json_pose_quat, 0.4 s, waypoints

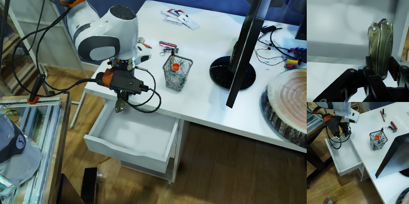R 303 258 59, -9 2 -100, -95 28 9, 32. Camera 362 -338 748, 5 63 -78, 100 -9 0
{"arm": {"position": [0.303, 0.258, 0.059], "rotation": [0.027, 0.597, -0.801, -0.036], "gripper": 0.032}}

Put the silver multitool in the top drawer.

{"arm": {"position": [0.284, 0.216, -0.002], "rotation": [0.026, 0.562, -0.826, -0.036], "gripper": 0.000}}
